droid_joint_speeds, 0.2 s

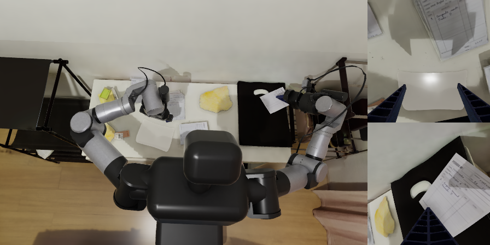R joints -26 -56 -20 -75 -81 86 -75, 459 -417 64, 54 41 -73, -27 -74 -61, 0. L joints -68 64 -45 -121 86 100 34, 323 175 74, 8 -2 -100, -27 -96 0, 86. Camera -40 56 1189, 30 0 -96, 3 -100 1

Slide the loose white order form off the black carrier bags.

[-0.04, 0.02, 0.04, 0.09, 0.02, -0.04, -0.07, 1.00, 0.00, 0.00, 0.00, 0.00, 0.00, 0.00, 0.00, 0.17]
